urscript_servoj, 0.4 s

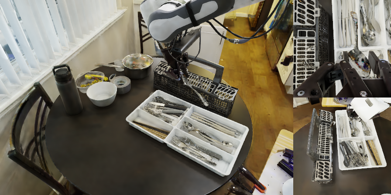R joints -14 23 13 -97 -17 96 5, 546 -83 253, -40 -20 -89, -4 98 -21, 38. Camera 201 548 742, 51 -57 -64, -76 -65 -1
servoj([-0.2435, 0.4009, 0.2258, -1.6913, -0.2910, 1.6713, 0.0919])
rq_move(144)

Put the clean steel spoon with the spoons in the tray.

servoj([-0.1713, 0.9090, 0.2123, -1.2744, -0.2354, 1.1611, -0.0010])
rq_move(254)
